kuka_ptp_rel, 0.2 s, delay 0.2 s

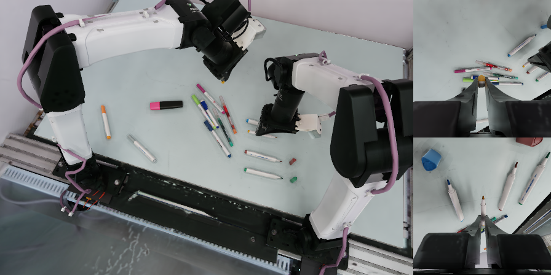R joints 26 112 75 -65 -4 113, 260 -128 44, -22 -3 -97, -97 -6 22, 8. L joints -40 109 92 -40 0 0, 352 15 149, 41 -35 -84, -64 -77 1, 13. Camera -80 -67 712, 38 12 -92, 30 -96 0

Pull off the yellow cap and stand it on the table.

R: PTP_REL {A1 0.04, A2 0.29, A3 -0.37, A4 0.59, A5 0.04, A6 -0.08}
R: GRIP(0.0)
L: PTP_REL {A1 0.08, A2 -0.13, A3 -0.13, A4 0.00, A5 0.04, A6 0.07}
L: GRIP(0.0)
